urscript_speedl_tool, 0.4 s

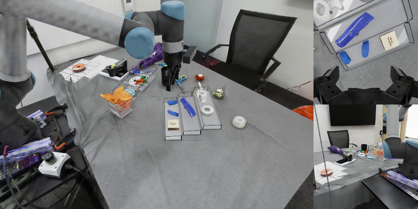R 46 416 584, 1 100 0, -41 0 -91, 85. Camera 611, -4 67 74, 100 6 0

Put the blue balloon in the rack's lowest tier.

halt
